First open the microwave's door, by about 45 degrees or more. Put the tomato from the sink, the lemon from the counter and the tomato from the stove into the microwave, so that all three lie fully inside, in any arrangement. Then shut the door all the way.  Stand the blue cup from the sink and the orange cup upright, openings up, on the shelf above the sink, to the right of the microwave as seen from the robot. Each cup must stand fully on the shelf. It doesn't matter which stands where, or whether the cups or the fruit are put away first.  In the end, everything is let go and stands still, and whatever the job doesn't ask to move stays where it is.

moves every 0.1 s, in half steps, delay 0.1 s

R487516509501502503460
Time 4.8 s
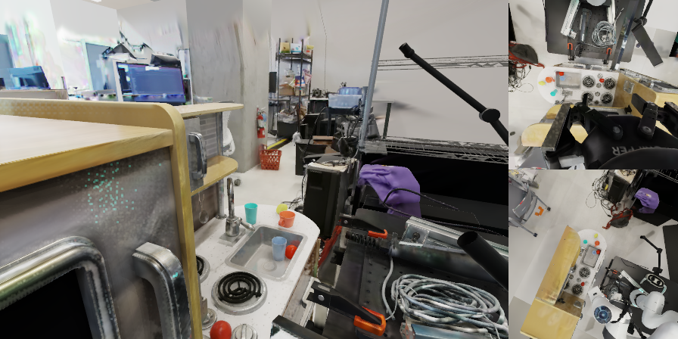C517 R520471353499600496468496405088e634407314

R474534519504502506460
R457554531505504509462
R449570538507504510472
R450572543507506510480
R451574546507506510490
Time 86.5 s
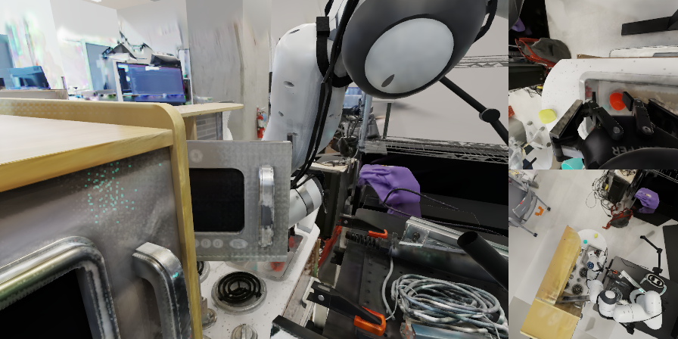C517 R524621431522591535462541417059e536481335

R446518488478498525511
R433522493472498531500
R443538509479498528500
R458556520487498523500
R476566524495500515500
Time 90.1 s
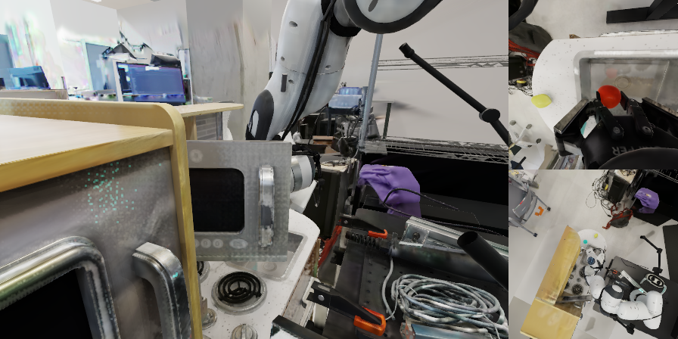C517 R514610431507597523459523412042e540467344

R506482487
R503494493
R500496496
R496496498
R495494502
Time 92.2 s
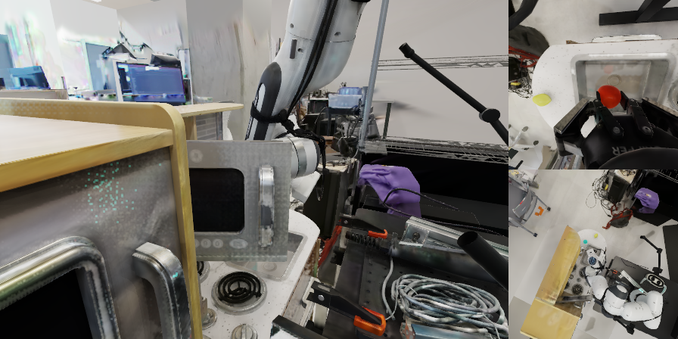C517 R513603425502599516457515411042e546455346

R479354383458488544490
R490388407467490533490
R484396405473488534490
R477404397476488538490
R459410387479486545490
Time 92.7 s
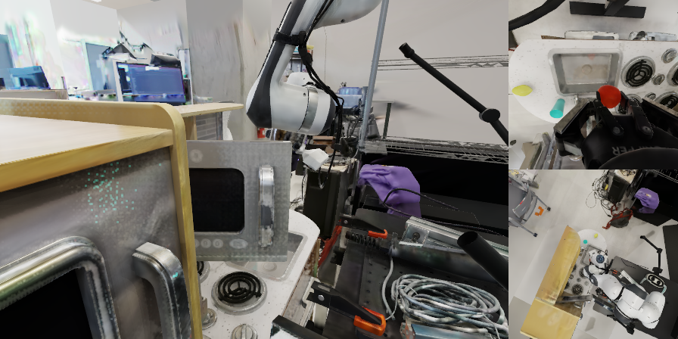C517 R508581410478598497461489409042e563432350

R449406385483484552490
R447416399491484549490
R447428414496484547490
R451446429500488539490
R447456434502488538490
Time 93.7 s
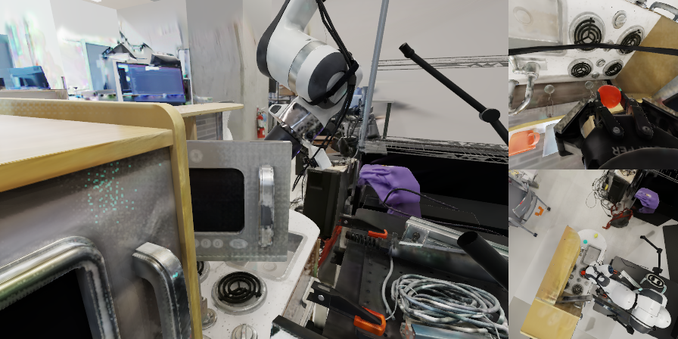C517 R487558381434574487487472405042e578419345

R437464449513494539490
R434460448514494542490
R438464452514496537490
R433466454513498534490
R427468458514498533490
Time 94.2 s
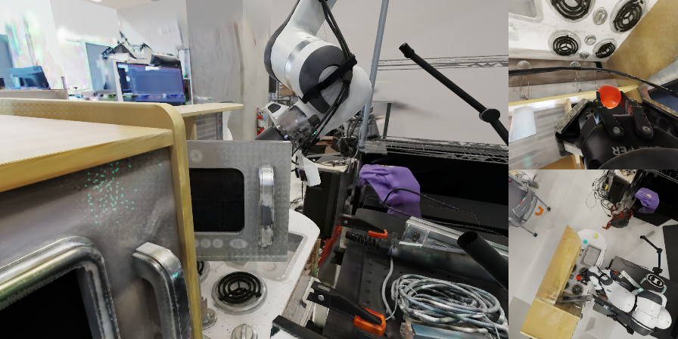C517 R476552371420558489497477403042e578418343

R422470460514500533490
R410484470512500527490
R402496479511502520490
R400508492507502514490
R392520501505504509490
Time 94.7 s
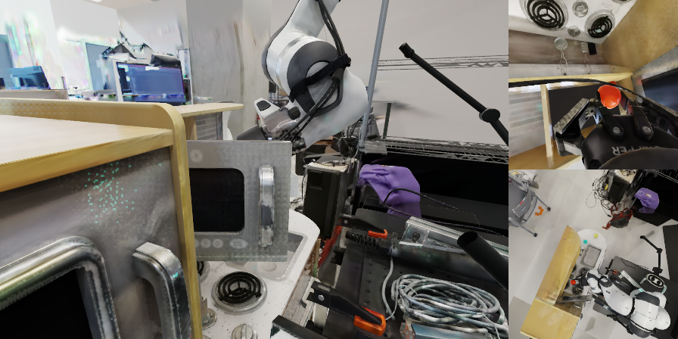C517 R463545363411545490503483402042e575419341

R385528507504504506490
R390534509505504502490
R388540510504504500490e415564488
R386542509504506500490e414570481
R395540509503506499490
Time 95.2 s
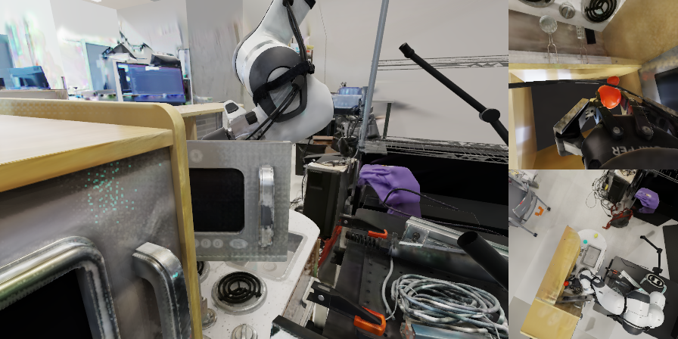C517 R447545362410541489505484401042e567425341

R400540507502506496490
R409540511502506496490
R424538516501506498490
R436542515501506498490e444556479
R446546513499506497490e447554476
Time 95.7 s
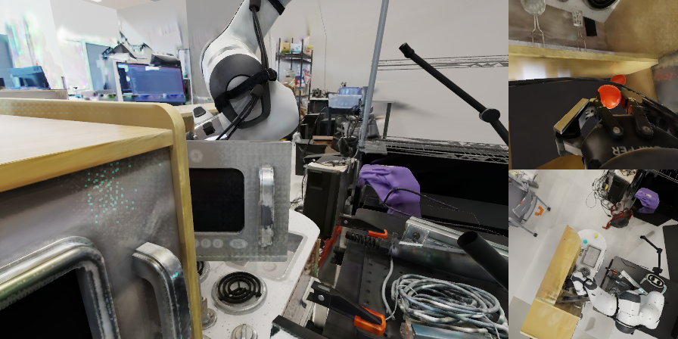C517 R433547361410541489505485401042e558432339

R458544510501506498490
R460540506
R464538508
R467536509
R467538509
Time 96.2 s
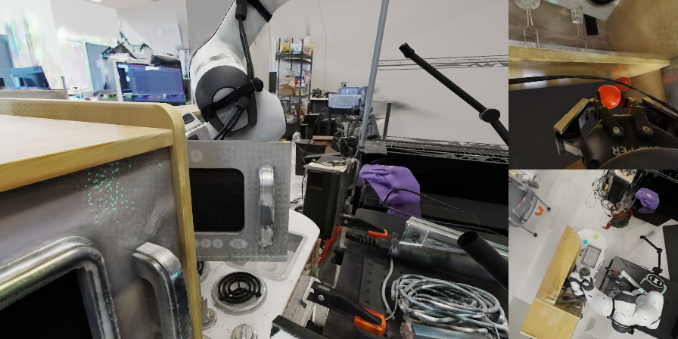C517 R428550361410541489504485401042e554437338

R473534510501506498490
R479532508501506498490e472530474
R485528509502506496490e475524473
R490524507
R494518504
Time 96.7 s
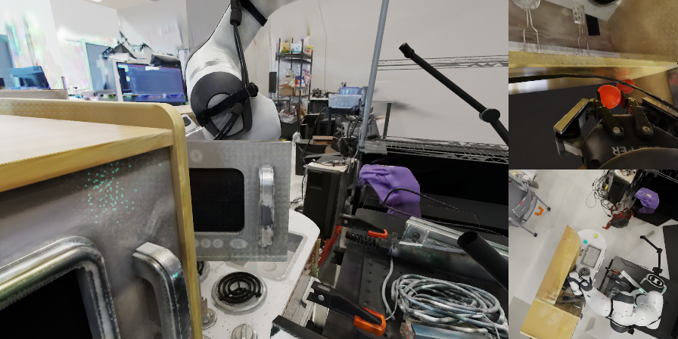C517 R426551362410542490504485401042e552439337

R495518506501504498516
R495518506501504498516
R495518506500504500516
R496518505500504500511
R494518504
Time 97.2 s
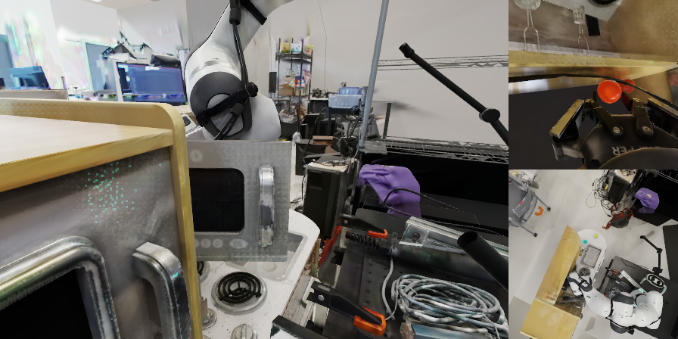C517 R426551362410542490503485401057e552439336

R494518504
R495518502
R494516499
R491510500
R492504503
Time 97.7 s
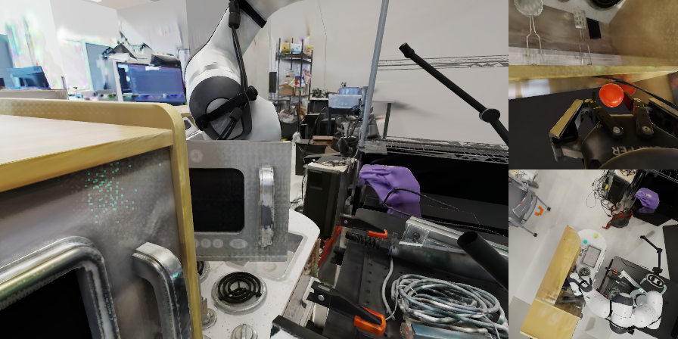C517 R427554362410543492502485401058e551440335

R494498504
R497496503
hold
hold
hold
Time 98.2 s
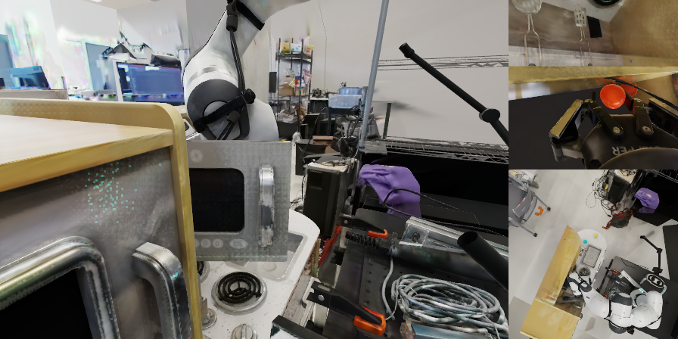C517 R425554362410542492502485401058e550440335

hold
R529494500500500500507
R554490503500500500507
R582482502500500500506
R604472503
R617462503
R597462500e556432488
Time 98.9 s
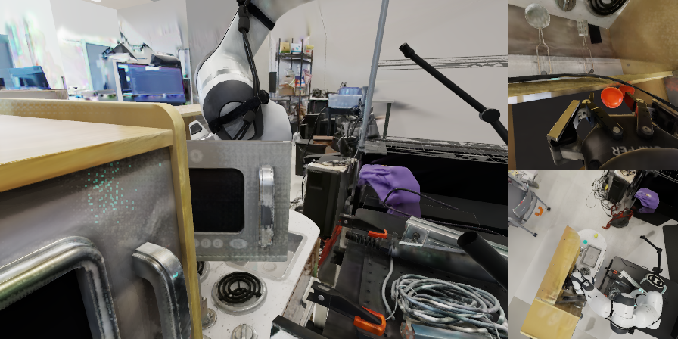C517 R433554363410543492501484401065e553437335

R598460497e559432485
R603462492
R611464487
R594468486
R596470498505494498500
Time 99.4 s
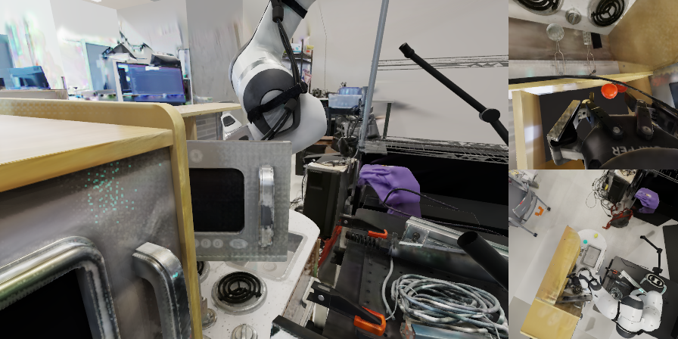C517 R448551365410542493500483401065e561428334

R598474507506492496500
R606476518506490496500
R588478514505492498500
R580486528506490496500e541470501
R573496538510488493500e530480503
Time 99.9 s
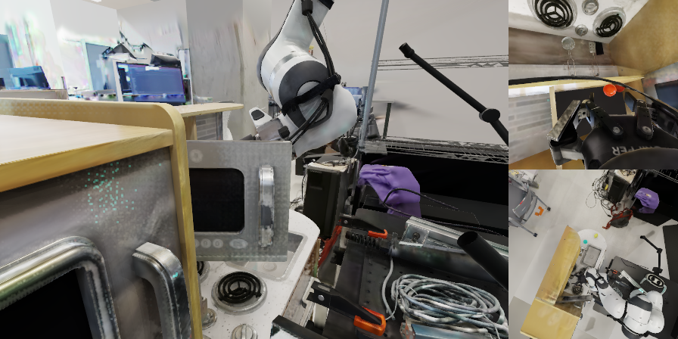C517 R464550371411545493500485401065e568423335

R570504549509486489500
R554504536507488490500
R550508540505488489500
R550512545505488489500
R555520558506486487500
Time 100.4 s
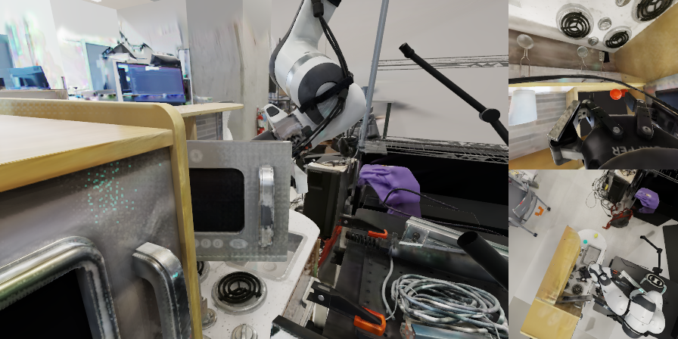C517 R473552380414551491505491401065e570422337

R545518551505490489500
R542522557505488489500
R541526558506488487500
R544530568507486485500
R533524557505488489500
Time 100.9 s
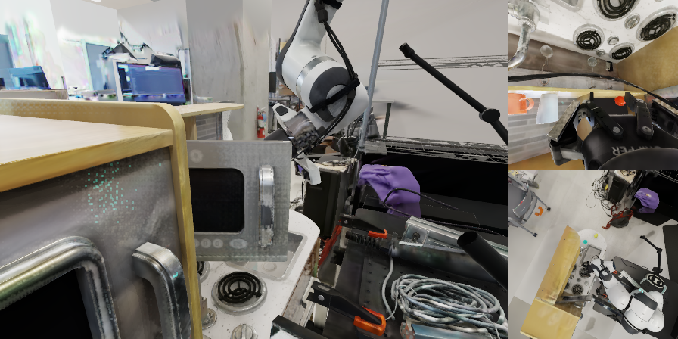C517 R482555391419557489510495401065e570423341

R534526560503488488500
R537528563503486488500
R542532572505486485500
R534526560505488489500
R535528562505488489500
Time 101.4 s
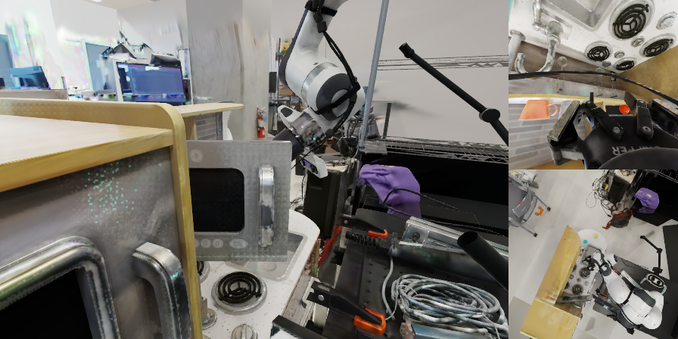C517 R490560405424564487516498401065e568426346

R536530565506486487500
R541534574507486485500
R532528561505488489500
R533528563503488488500
R535530567504486486500
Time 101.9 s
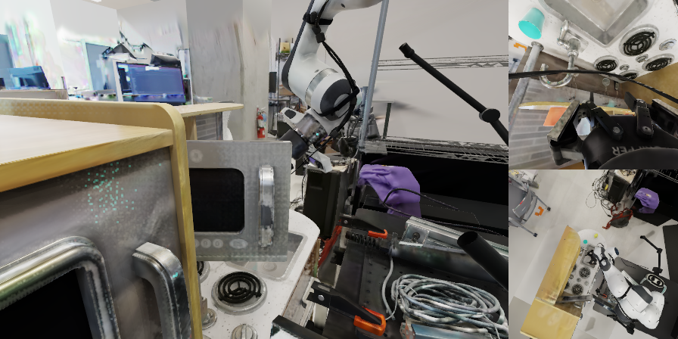C517 R496564416429568485521501402065e565431351

R540534576507486485500
R533528563505488489500
R532530565505488489500
R535532569506486487500
R539534577507484485500
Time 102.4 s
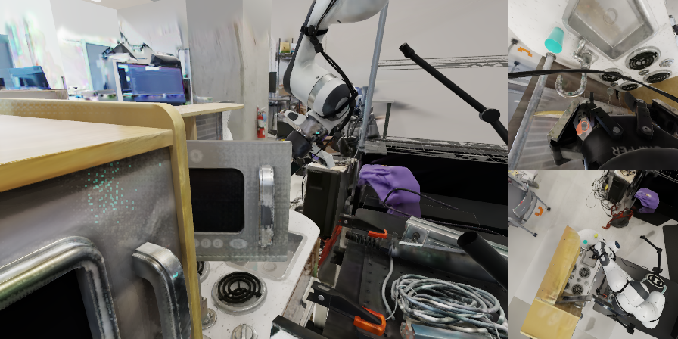C517 R503568428434574485527504404065e563436356

R532528565506488487500
R533530568506488487500
R534532570506488487500
R537534578507486485500
R532530565505488489500
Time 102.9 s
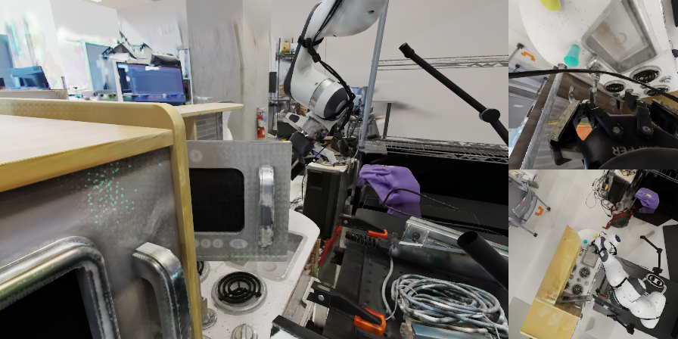C517 R509573440440579485533507406065e561443362

R533532568505486489500e504548548
R535534573506486487500
R538534581507484485500
R528528568505488489500
R530532569505488489500
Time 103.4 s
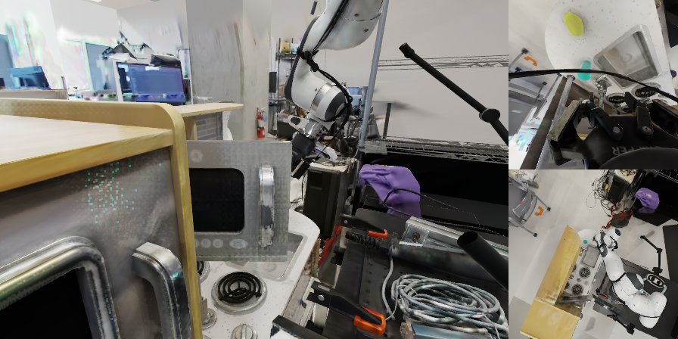C517 R516577454447583486540510409065e561451369

R533534572504486486500
R538536581507484485500
R530530569503488488500
R530538569503488488500
R533544572504488486500
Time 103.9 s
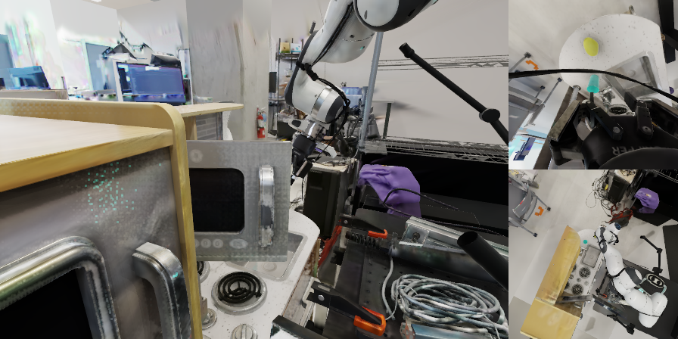C517 R521582466453587487547512412065e562460375

R536550580505486485500
R527544565503488488500
R521558556502490490500
R515568544501490489500
R511572538500492491500
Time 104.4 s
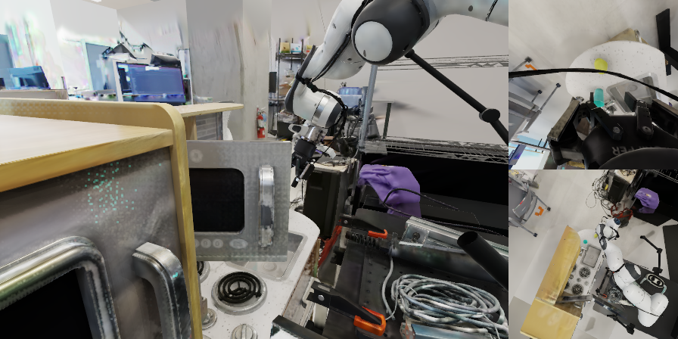C517 R526589478458590488552513416065e565471382

R507568532500492491500e532578536
R504548524499494493500
R501540518
R499532517
R496530514
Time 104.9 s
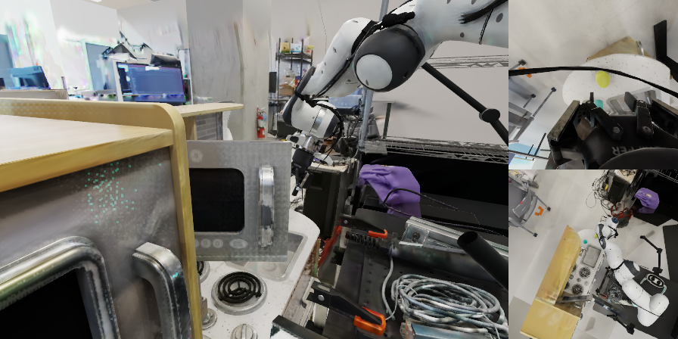C517 R527599481462592486556511418065e568482386

R498528510
R499528511
R500526509
R501526512
R501526512
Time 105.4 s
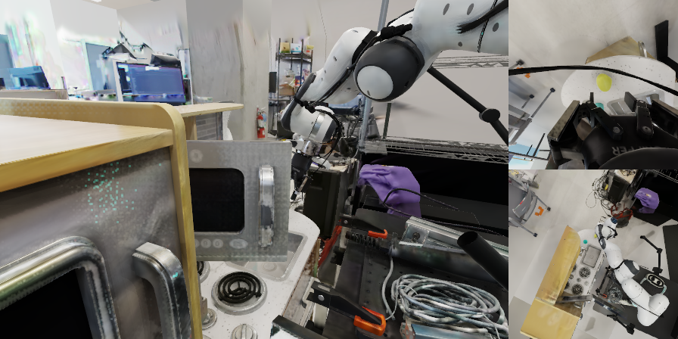C517 R526603481463592485557510418065e569486387

R501520512
R502514510
R504508511
R504506511
R504504511
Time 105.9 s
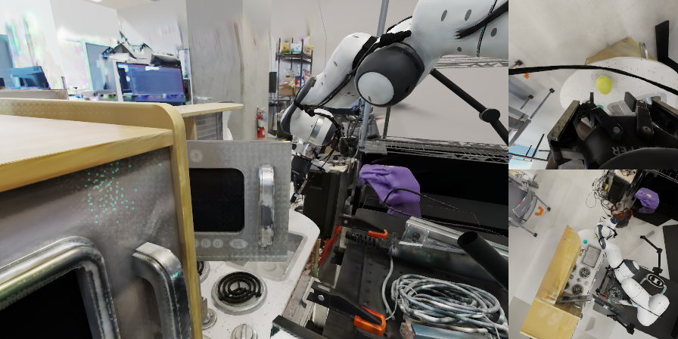C517 R526605481463592485557510419065e570489387

R504506511
R503506508
R502504505
hold
hold
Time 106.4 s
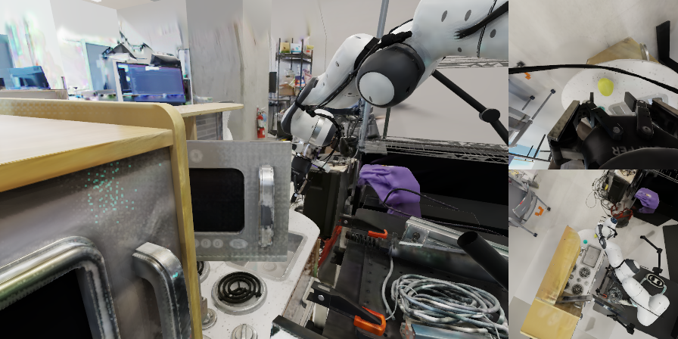C517 R526606483463592486556510418065e571489388

hold
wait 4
R494520495
R486538492
R478554490
R476562491
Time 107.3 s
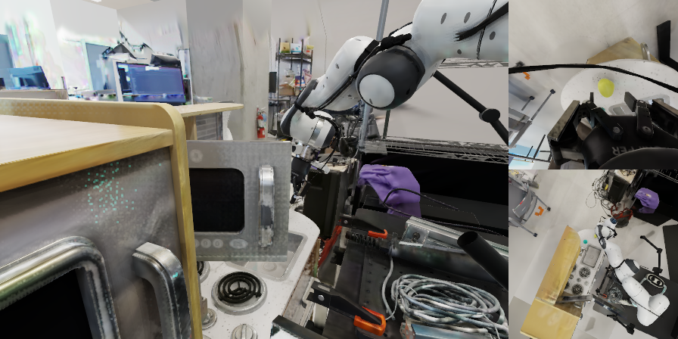C517 R525608482463592486556510418065e571491388

R477556494
R479548497
R485528504
R490512507
R496502509
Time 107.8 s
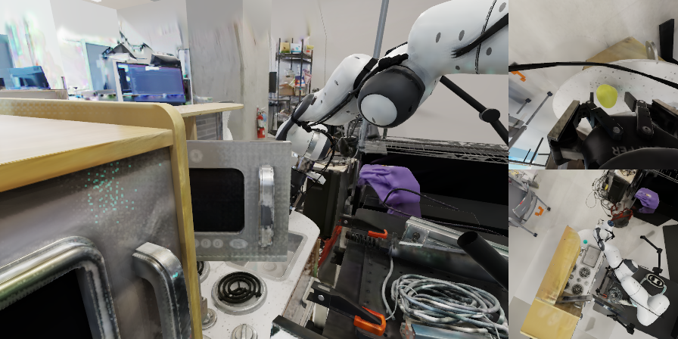C517 R522617479464592486557509418065e572499388

R497498507
R498498505
R497498503
R497500501501500503460
R498500499499500502460
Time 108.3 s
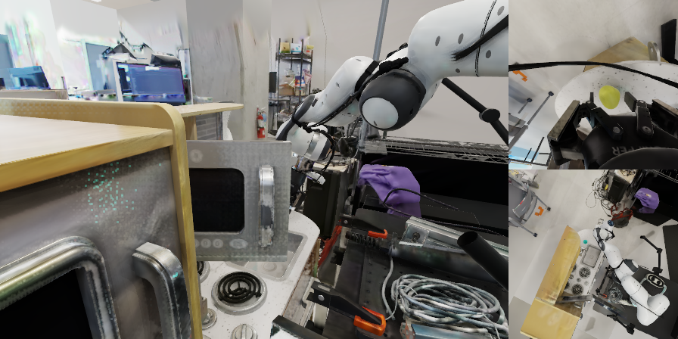C517 R522617481464592486556510418063e572500388

R498500499499500502460
R498500499499500502460
R498500499499500502460
R499500497499500502462
R499500497499500502462
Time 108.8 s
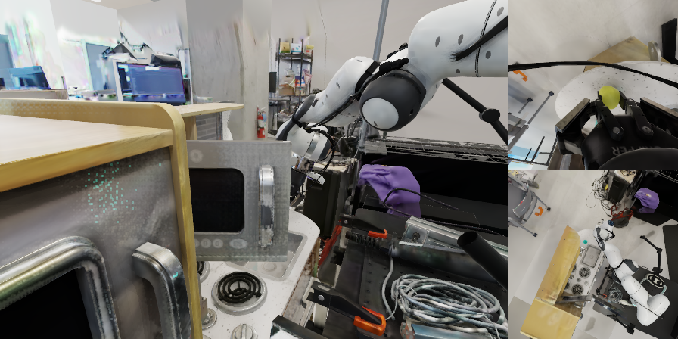C517 R522617481463592486556510418038e573501388

R499500497500500500462
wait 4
R513482495
R523464493
R532432497e484408501
R534402502e485386500
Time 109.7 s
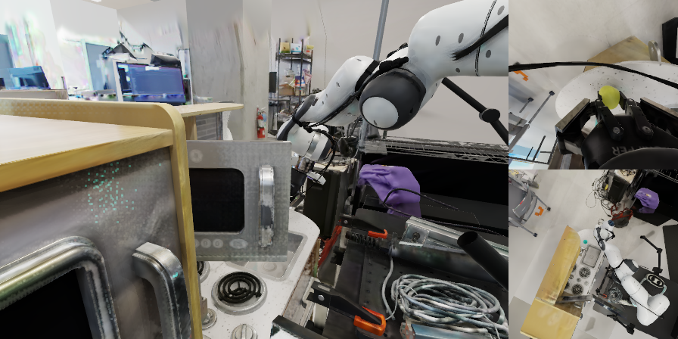C517 R523616481463592487556511418038e572498388

R527388504
R515386500
R512418488
R509452480
R511478476
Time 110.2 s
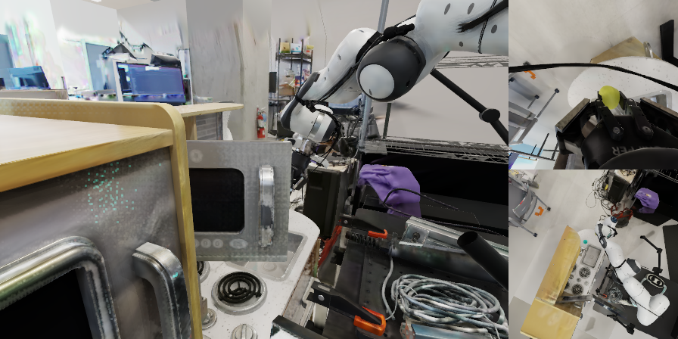C517 R525601485461592488555512417038e571487389

R511492476497496497490
R512494479
R512490483
R509488489
R507488494
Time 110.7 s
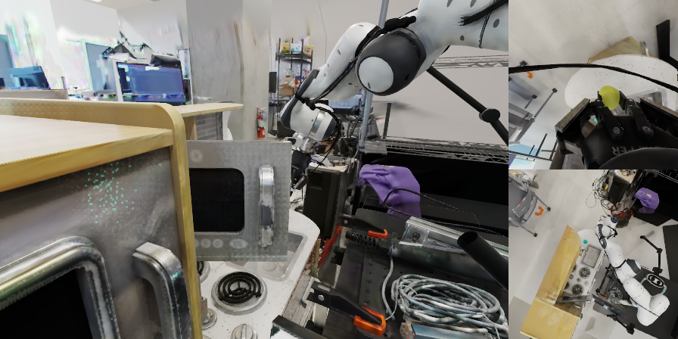C517 R526600482463592486556511418038e571484388

R503492497
hold
hold
R501504503
R500504504
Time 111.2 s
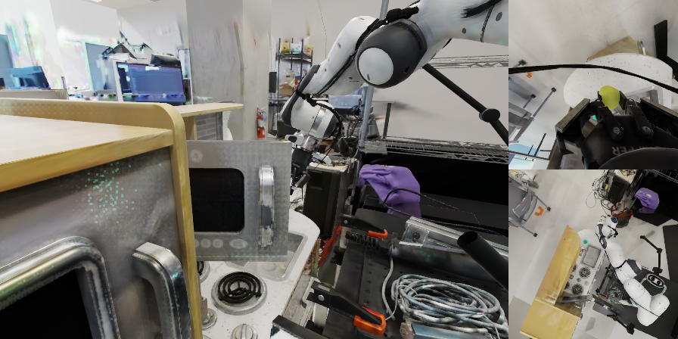C517 R526598481463592486556510418038e570481388

R499504506
R499502506
R499502506
R499502506
R498502505
R498504504
R498504504
R498504504
R498504504
R498504504
R498504504
R499504502
hold
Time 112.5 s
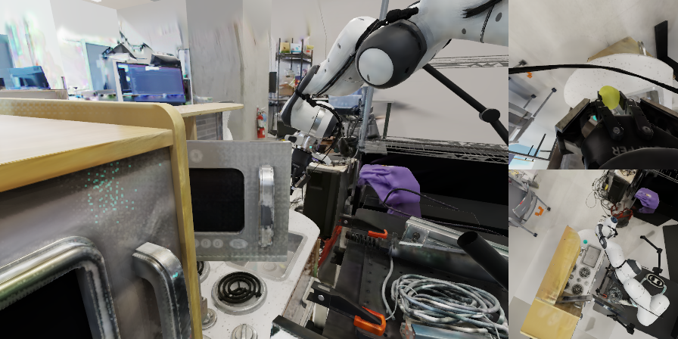C517 R526598482463592486556511418037e570481388

hold
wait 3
R492488479498506504490
R481478456496510505490
R468468430495514506490
R461456407494518508490
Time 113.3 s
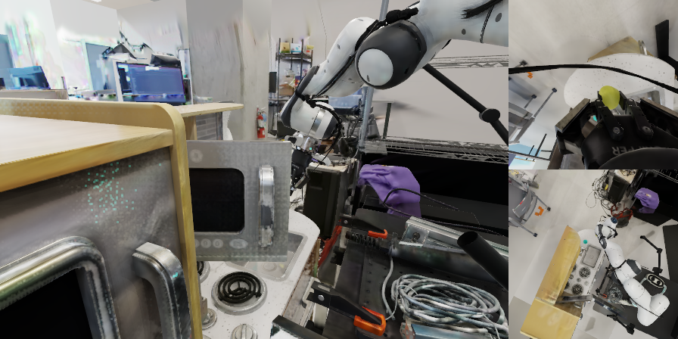C517 R525599481462592487555511417037e569481387

R457446392494520508490
R470452407494516508490
R476450403492516507490
R479448400491518509490
R476446394491520511490
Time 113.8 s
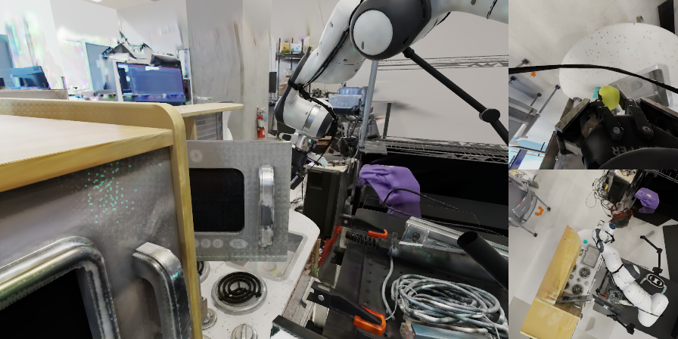C517 R517594468458590489547511412037e563468379

R481452408491516509490
R479450402492516507490
R478448400492518507490
R474446394491520509490e511398448
R481452408494518508490e515412458
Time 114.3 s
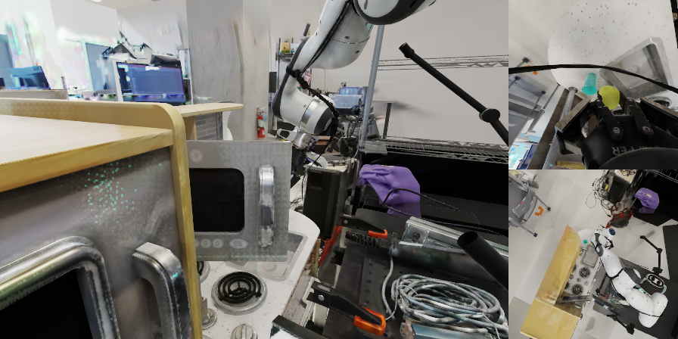C517 R511588455453588489539510408037e561457373

R480448405493518510490
R480446403491518509490
R478442395491520511490
R483450411492516507490
R483448407492516507490
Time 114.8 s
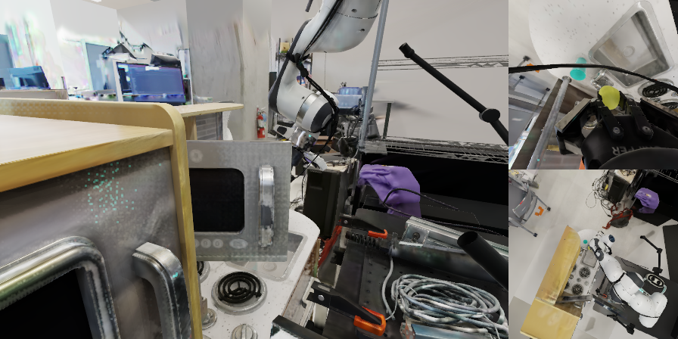C517 R505583444448585491531508405037e562448367

R480448405494518508490
R477446397493520510490
R485452412494516508490
R484450409494516508490
R484448409493516510490
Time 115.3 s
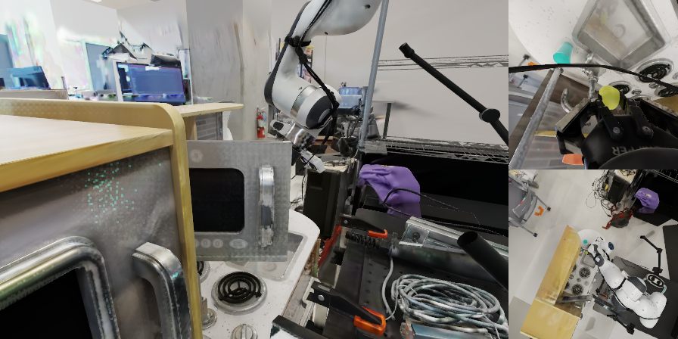C517 R498577431443582493522507403037e563440360

R480444403492518512490
R487452417493514510490
R486450415495514511490
R485448412497514512490
R481446406496516514490
